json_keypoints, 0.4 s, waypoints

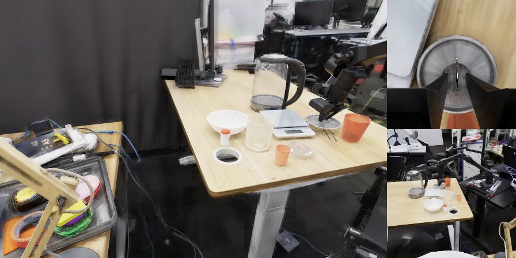R 528 -82 40, 21 6 -98, 20 -98 -2, 26. Camera -82 568 410, 85 -19 -48, -23 -97 -2
{"arm": {"points": [502.3, -88.6, 156.6, 523.1, -59.4, 39.9, 532.1, -104.2, 39.2]}}

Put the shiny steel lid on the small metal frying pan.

{"arm": {"points": [489.4, -86.4, 219.4, 511.0, -57.4, 102.8, 520.0, -102.0, 102.2]}}
